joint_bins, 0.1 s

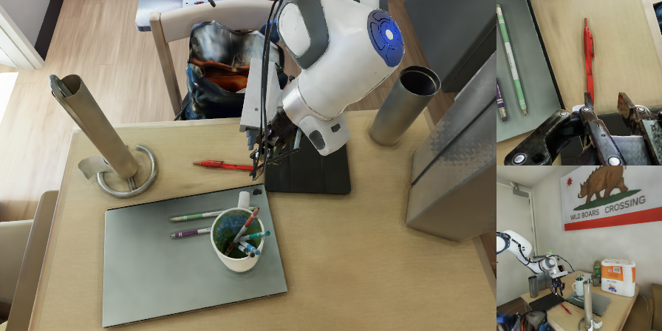R joints 10 48 -1 -83 -28 118 -54, 677 19 90, -10 -43 -90, -98 22 1, 35. Camera 1013 -17 667, -45 2 -89, 6 100 -1

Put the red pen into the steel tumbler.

129 131 127 130 127 127 129 100
